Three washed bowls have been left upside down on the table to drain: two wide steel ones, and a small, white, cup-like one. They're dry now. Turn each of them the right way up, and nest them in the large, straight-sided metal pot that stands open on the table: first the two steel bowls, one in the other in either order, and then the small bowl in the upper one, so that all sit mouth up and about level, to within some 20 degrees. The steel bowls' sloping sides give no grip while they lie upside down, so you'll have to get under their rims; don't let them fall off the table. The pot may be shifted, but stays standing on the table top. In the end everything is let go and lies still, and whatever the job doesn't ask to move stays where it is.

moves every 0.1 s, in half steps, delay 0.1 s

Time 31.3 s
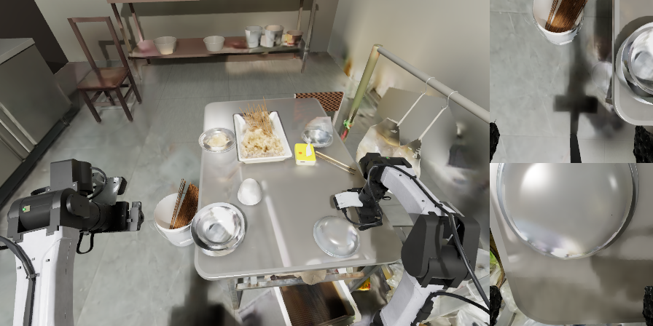C546 R596681354499600498498502600093 L417635326497589546600499509094

R547584530502488500500
R540594529502490500500
R531602524502490500500
R522594520500492500500
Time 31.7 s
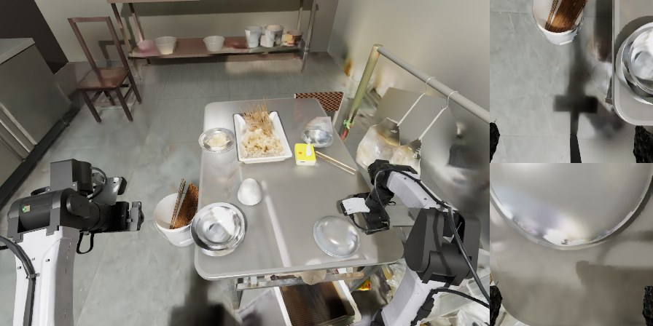C546 R602692354499600498494502600093 L417635326497589546600499509094

R507586517500492500500
R493578516500494500500
R476564511500492500500
R463554511500492500500
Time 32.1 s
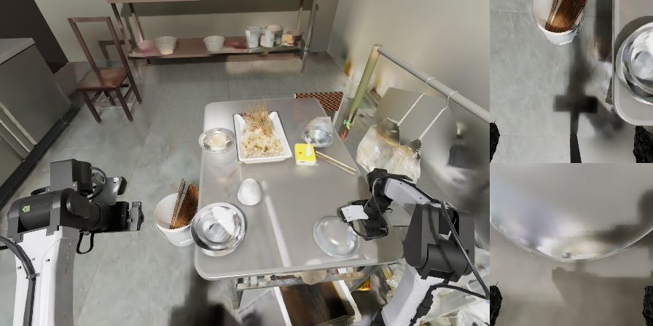C546 R603700353499600496492504600093 L417635326497589546600499509094

R458538512502492500500
R456528513504494499500
R458518512504494499500
R458510514506494499500
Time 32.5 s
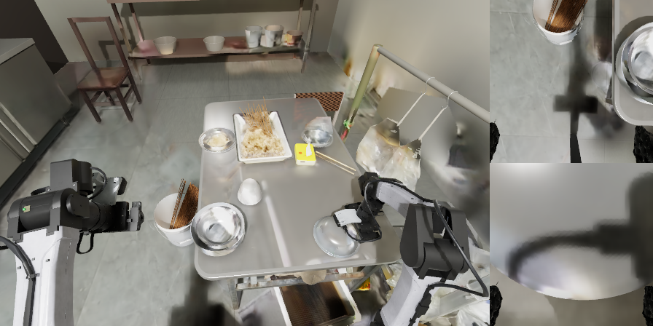C546 R597703353499600496486504599093 L417635326497589546600499509094

R450506514506490501500
R441504512506486501500
R428504508506482501500
R422504505504478501500
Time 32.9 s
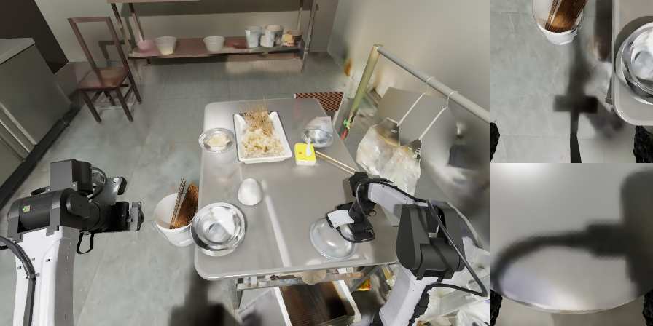C546 R590703353501600497478503598094 L417635326497589546600499509094

R417506502505476503500
R418508500505476503500
R418508496505476503500
R417508494505476503500
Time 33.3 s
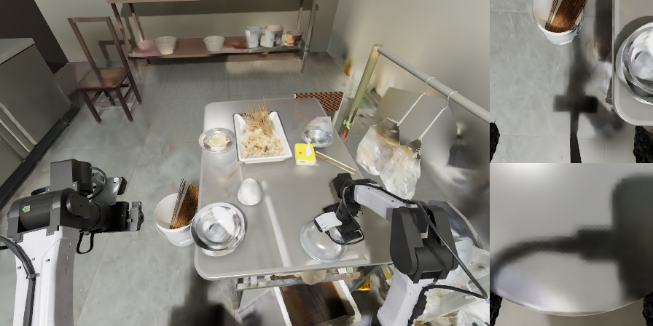C546 R578703352502600497465504594094 L417635326497589546600499509094

R417508492503476504500
R416508490503476506500
R418508486503476506500
R417510482503474506500
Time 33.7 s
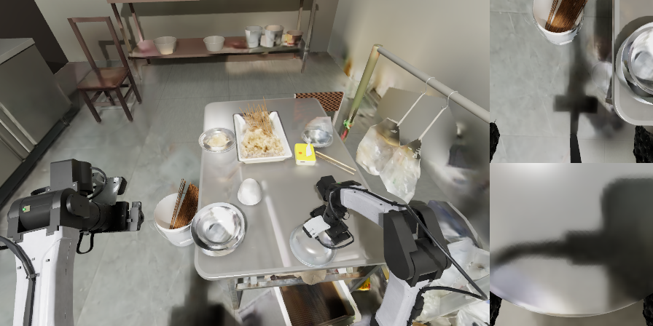C546 R567703349503600497452504588094 L417635326497589546600499509094

R418510477503474506500
R418510475504474507500
R419510473502474508500
R421510471502474508500
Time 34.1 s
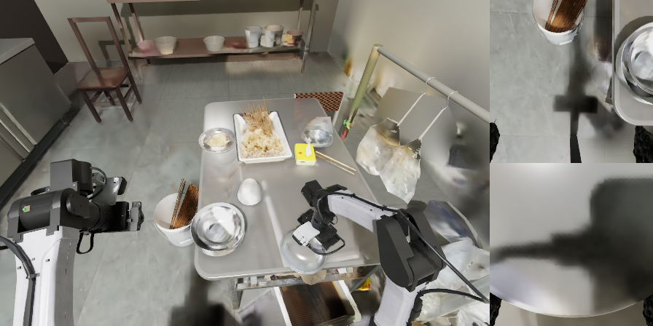C546 R557704345504600498441504580094 L417635326497589546600499509094

R425510472500476508500
R431510471500478508500
R440510475500482508500
R449510477500484508500
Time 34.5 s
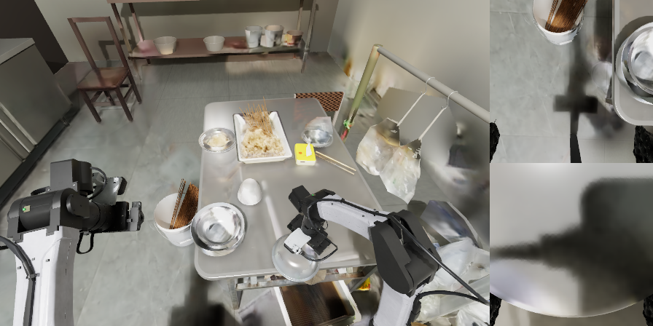C546 R549704340504600499432504573094 L417635326497589546600499509094

R458510482500488508500
R462510485500490508500
R476498492497494507500
R489486498495498505500
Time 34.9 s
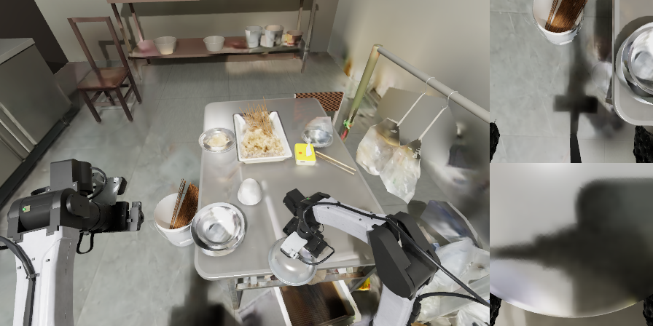C546 R546704338504600499429503570094 L417635326497589546600499509094

R502454498491500504500
R511422494488502502500
R494396499495500505500
R475386497502498508500
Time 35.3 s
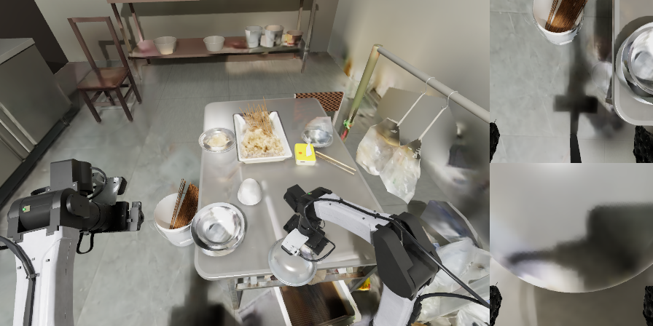C546 R547695340504600498429504570094 L417635326497589546600499509094

R471412485513506502500
R477442476520516496500
R482472463527526491500
R490488461535532489500
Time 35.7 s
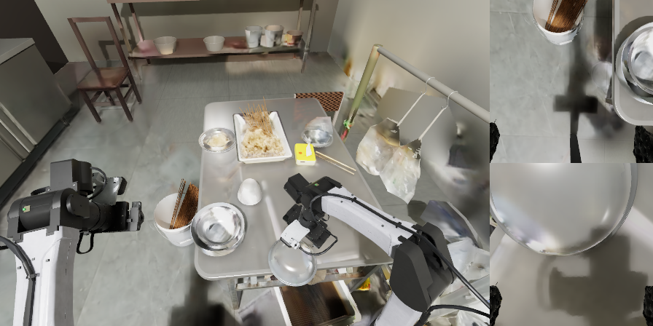C546 R543682337503600507431497572094 L417635326497589546600499509094

R489500463541536492500
R481502475550536496500
R473504479558536503500
R470506481560536506500
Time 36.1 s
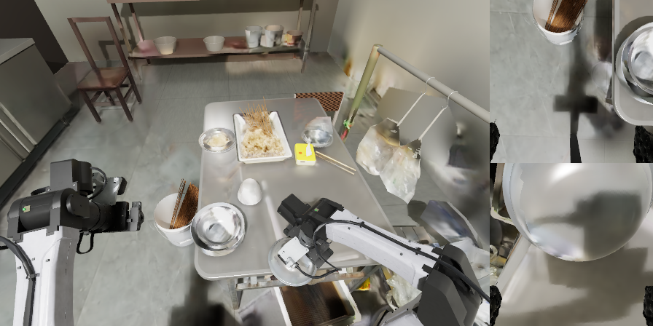C546 R544683326512597523438489578094 L417635326497589546600499509094

R468508480562534512500
R466506480565534518500
R466508480565532522500
R463508479566530526500
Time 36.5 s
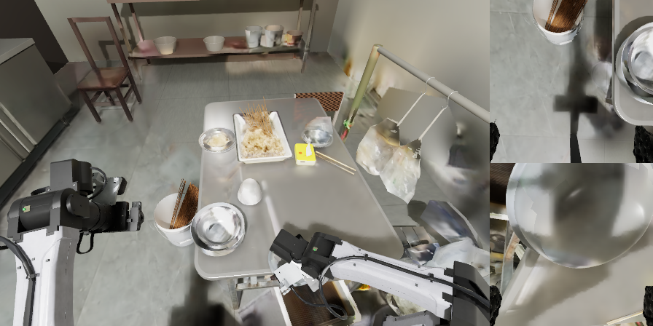C546 R542687317515588545445470578094 L417635326497589546600499509094

R464508481565528532500
R463508479566528536500
R463508479565526540500
R461508479563522543500
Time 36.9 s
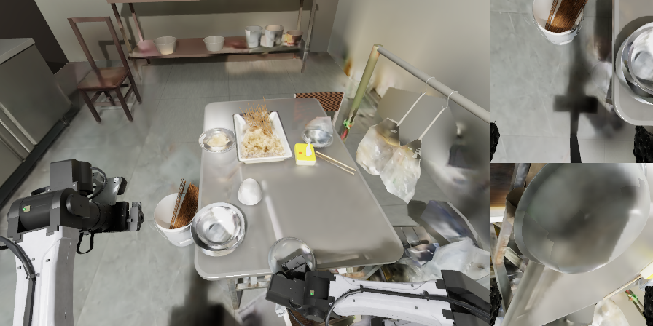C546 R539690309512575566452446569094 L417635326497589546600499509094

R466516480561520543500
R469520480560518545500
R470520483559514550500
R471516485555510550500
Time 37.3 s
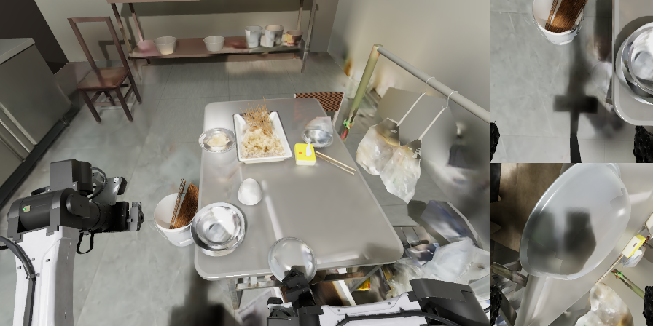C546 R537694304507557582463425555094 L417635326497589546600499509094

R475508495543508544500
R475506497539504543500
R477506498537502542500
R479512496536500536500
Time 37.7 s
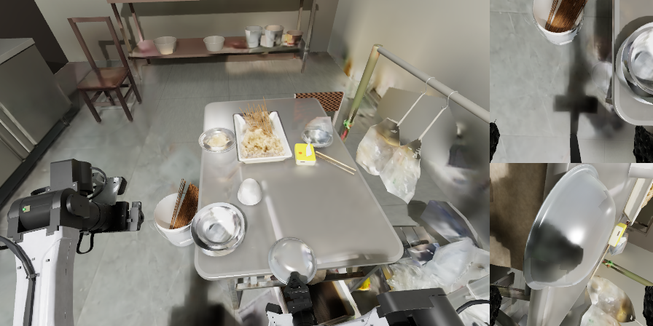C546 R535696302501543590476413542094 L417635326497589546600499509094

R481510498529498531500
R484508499527496531500
R484508499527494533500
R484512499531492533500
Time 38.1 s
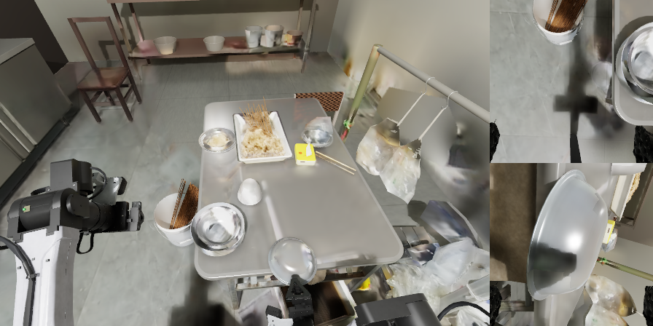C546 R535698302498534594485407533094 L417635326497589546600499509094

R484512499528492529500
R484504499521494524500
R484498499514494522500
R485498499511494516500
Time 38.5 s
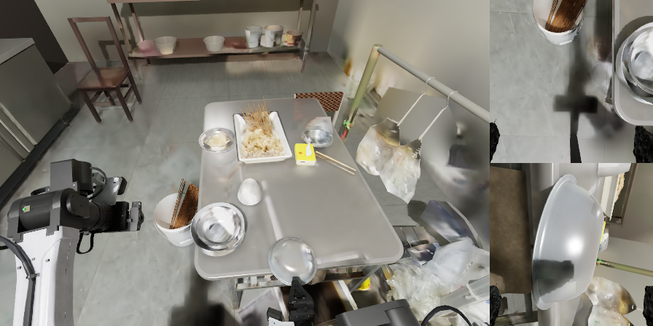C546 R534700302495527596492404526094 L417635326497589546600499509094

R487500498511494512500
R487498498510496510500
R491500498509496506500
R493500497505498503500
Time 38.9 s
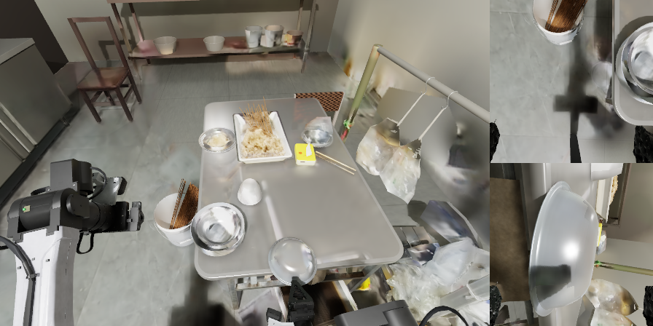C546 R533700302492523597496403523094 L417635326497589546600499509094

R494498499
R496498499
hold
hold
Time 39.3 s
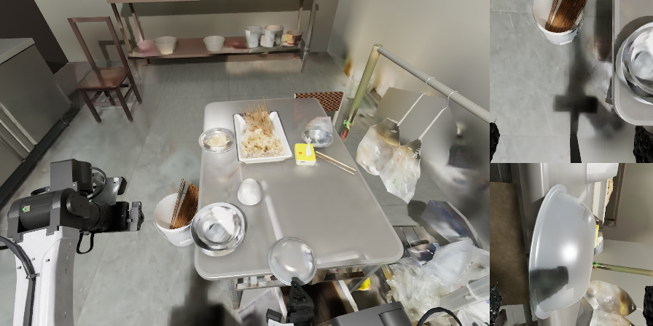C546 R533700302491522597497402521094 L417635326497589546600499509094

hold
R502502518498510500500
R503504536498522502500
R512508549498528500500
R519512555500532498500
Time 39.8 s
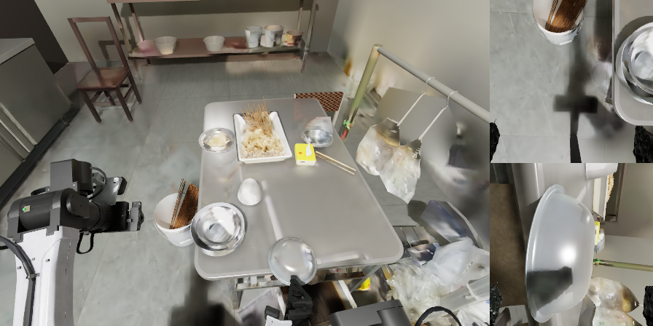C546 R532700306498522598501402522094 L417635326497589546600499509094

R517508544499518496500
R507506535500508498500
R501502528
R500500529
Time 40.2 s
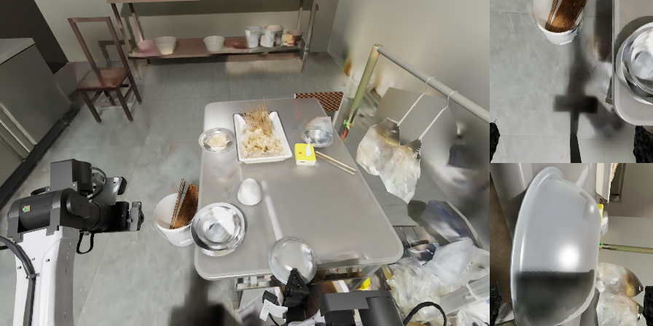C546 R534702312506522597501402522094 L417635326497589546600499509094

R494492530
R492490532
R502488532500498500500
R511486535499500496500
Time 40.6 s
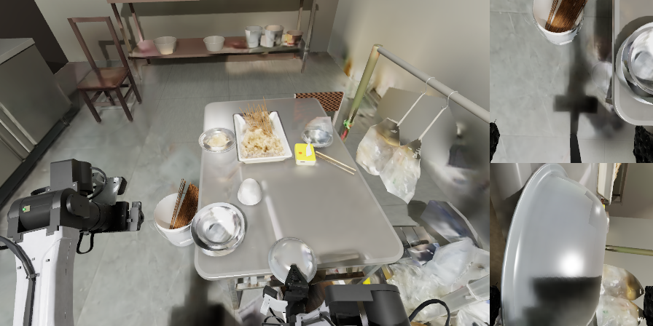C546 R535703316506522597500403522094 L417635326497589546600499509094

R511472526499498494491
R505458517498498492491
R494448511498496498476
R490446512496498501481
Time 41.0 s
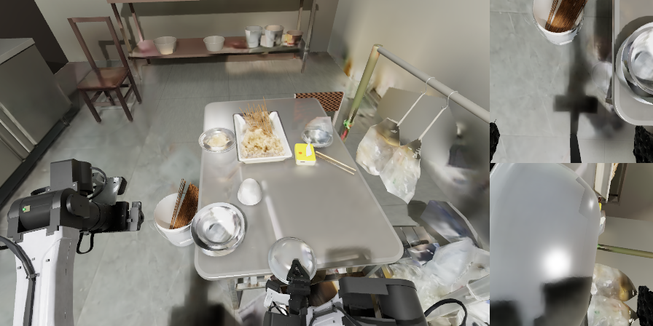C546 R536698319506522597496403522077 L417635326497589546600499509094

R493446516494498501472
R490444520494496499481
R485440529494494501473
R481438536496492503482
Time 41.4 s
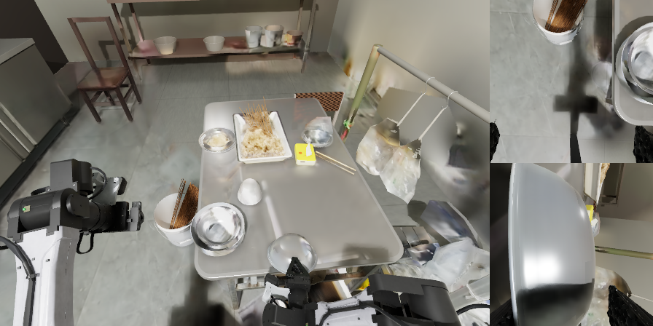C546 R535689321506522597497403522041 L417635326497589546600499509094

R481436549497490505476
R480436555499490506484
R482434565499488506484
R481434571500488508491
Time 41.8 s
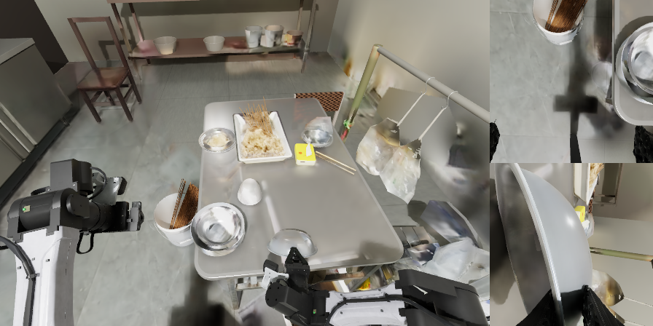C546 R535680329507522597498402522014 L417635326497589546600499509094

R484440573499488506486
R481452569499486504490
R481462551496484499495
R487466535495486495500
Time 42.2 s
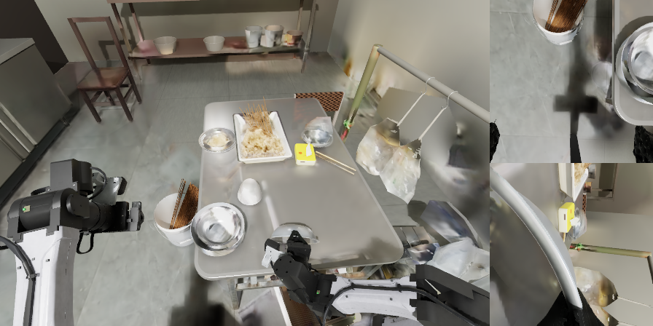C546 R536674340509522597499402522003 L417635326497589546600499509094

R484434522498486500500
R486404513501488506500
R485408509504490511498
R487432509504492511498
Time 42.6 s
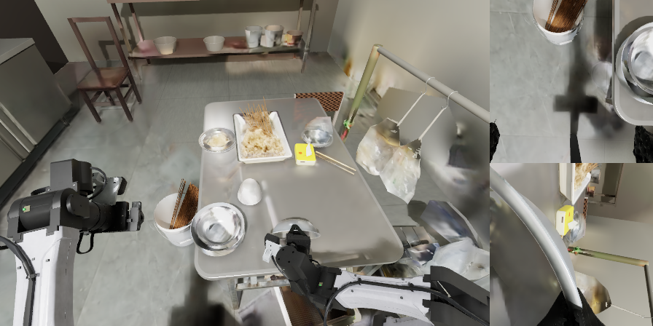C546 R535665342507523597497403523003 L417635326497589546600499509094

R491468506501494506498
R493480505501494504498
R491476508502494508498
R487472509504494511498
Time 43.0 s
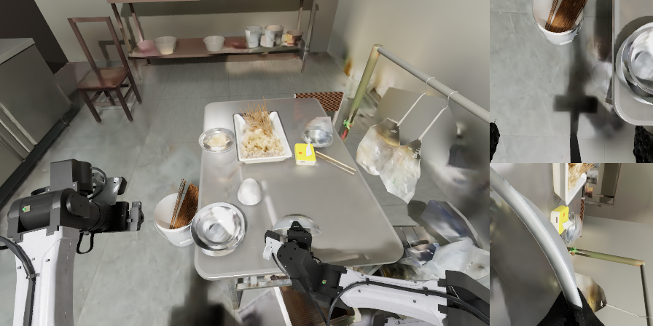C546 R536665342507524597495403524003 L417635326497589546600499509094

R489472508504494511498
R491472506506496511498
R493476504506498509498
R494482503504498509498
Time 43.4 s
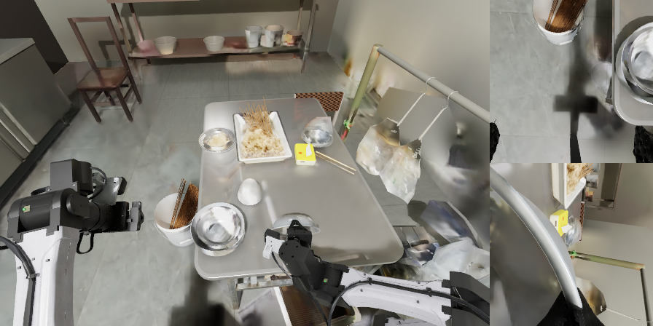C546 R535663342504524597496403524003 L417635326497589546600499509094

R496490503503500506498
R498496500
hold
hold
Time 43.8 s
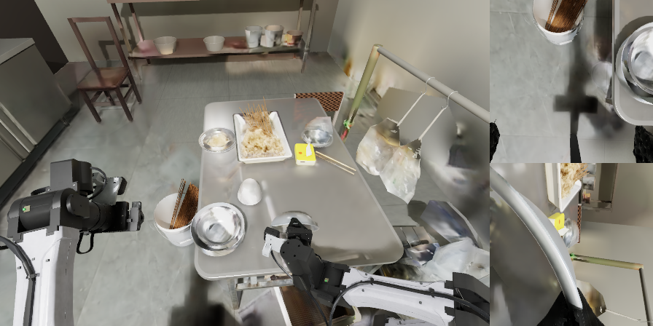C546 R534661343503522597499403523003 L417635326497589546600499509094

hold
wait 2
R505492505492508512498
R508480511485516525498
R509482517474524532498
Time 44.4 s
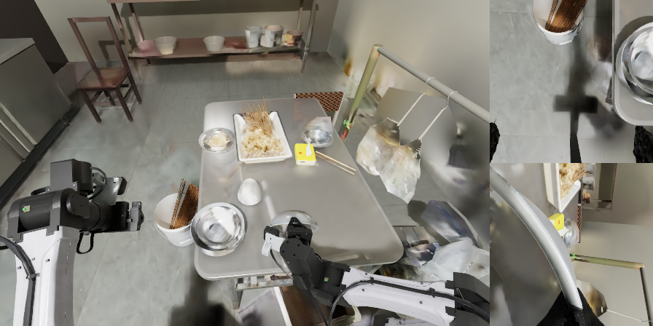C546 R533658344504523597505403523003 L417635326497589546600499509094

R512502518463528530498
R509524513456528525498
R506544509451526522498
R505550503449526522498
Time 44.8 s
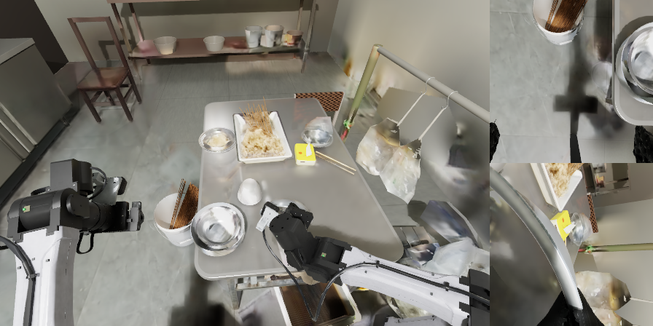C546 R531649349510536593530410531003 L417635326497589546600499509094

R504546501450528524498
R498542500450528526498
R493542497450530528498
R489548494450530526498
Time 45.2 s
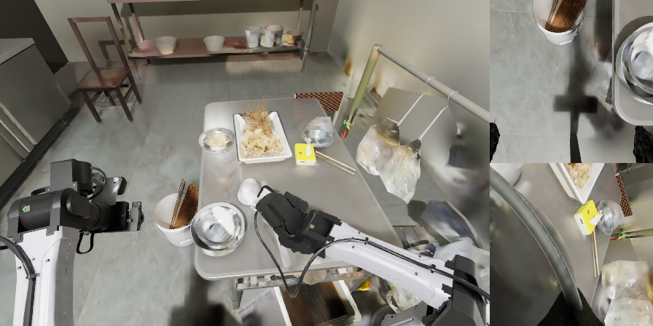C546 R527648353512553584551424541003 L417635326497589546600499509094

R486550493450530526498
R484554491450530526498
R482556489450532526498
R477558488450532526498
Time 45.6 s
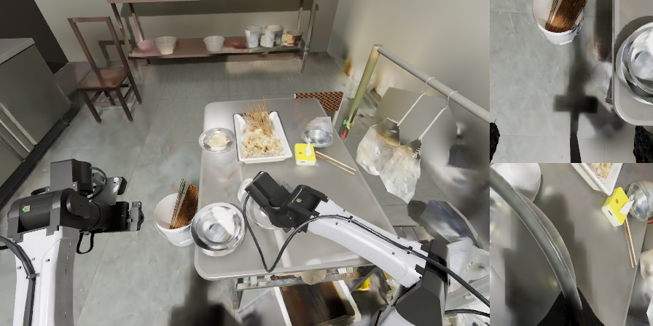C546 R521648356509568573570444544003 L417635326497589546600499509094

R475562485450532526498
R472568481448530527498
R471570479448530527498
R467572478448532527498
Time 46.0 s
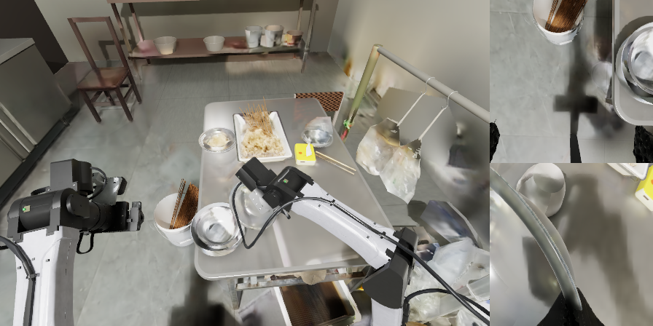C546 R513651359503580560585467541003 L417635326497589546600499509094

R465574476448532527498
R464578472446532527498
R466582470446530527498
R464584470447530529498
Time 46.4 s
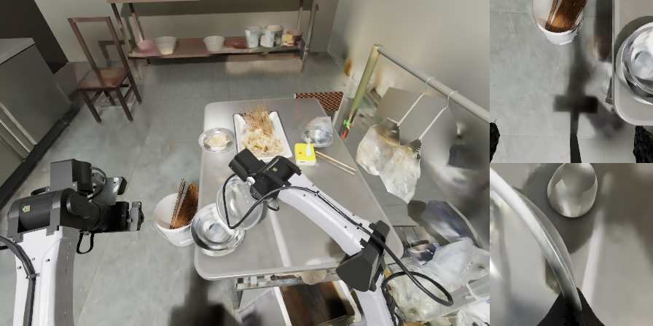C546 R504655360493588547594490532003 L417635326497589546600499509094

R458584472447530529498
R455592470447530531498
R455600468447530531498
R460586465449528532498
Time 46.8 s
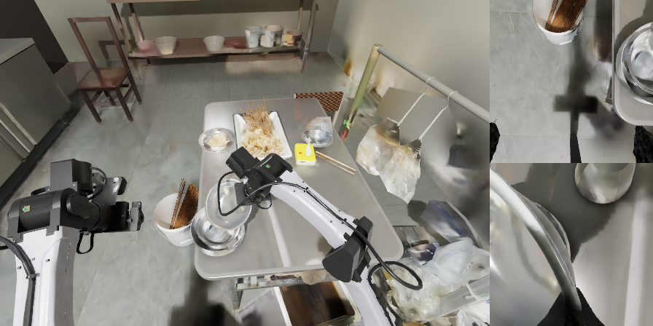C546 R497663359482593532597513519003 L417635326497589546600499509094

R457570470454528538498
R458562472457528541498
R457558470460528545498
R459548467461528549498
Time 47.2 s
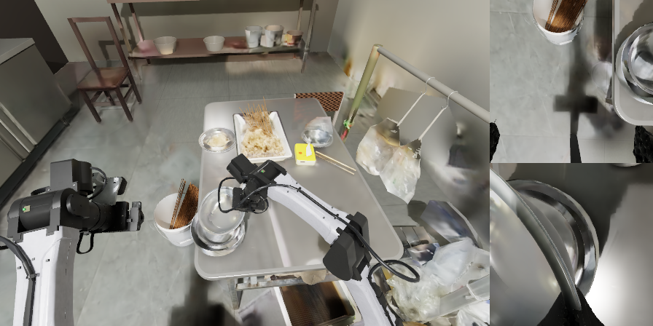C546 R492676356472594518596528501003 L417635326497589546600499509094

R457532470465528552498
R463506479476522541498
R475508485481512526498
R483512487486504513498
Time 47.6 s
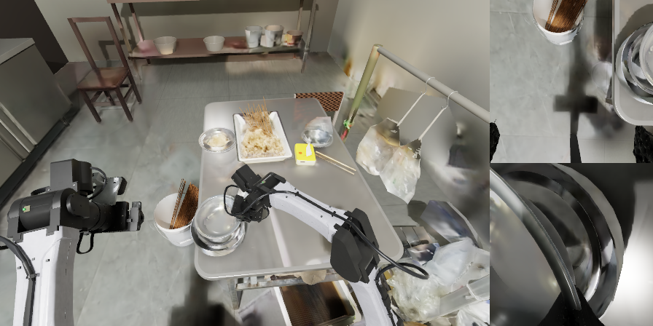C546 R487683354458590513589543486003 L417635326497589546600499509094

R496526480484500503498
R504530477484498499498
R506540476481498498498
R507546474481498496498
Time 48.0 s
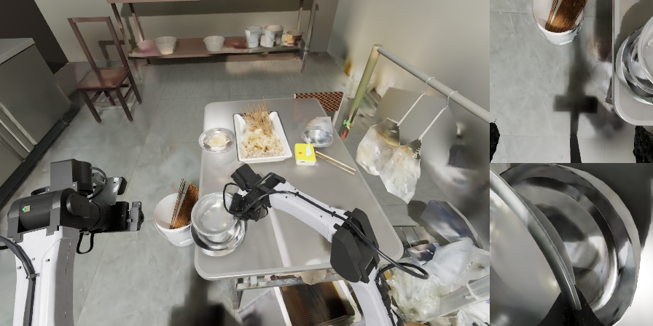C546 R486682355456589514588546485003 L417635326497589546600499509094

R508552476480498494498
R508558476480498492498
R507562474480496492498
R509566474480496490498
R509566474480496490498
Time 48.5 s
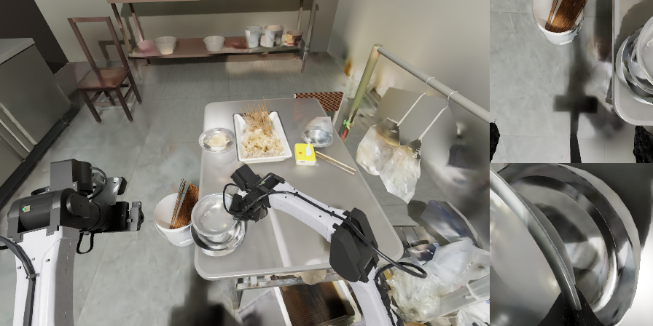C546 R486684355457589513588545485003 L417635326497589546600499509094

R509560474480496490498
R509556474480496492498
R509550476480496492498
R507544474482496493498
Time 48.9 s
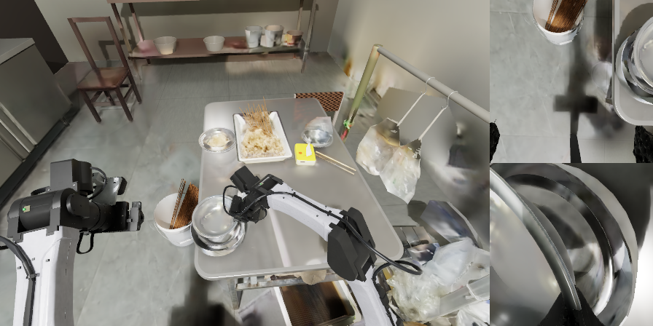C546 R486686355458590512589544484003 L417635326497589546600499509094

R507544474482496493498
R509542476482496493498
R509538476484498493498
R510528478487498494498
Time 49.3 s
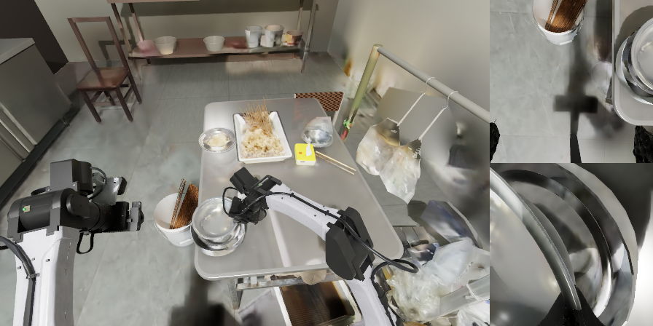C546 R486689354459591508589542483003 L417635326497589546600499509094

R509514484491498496498
R508508488493498497498
R507508493
R506506497
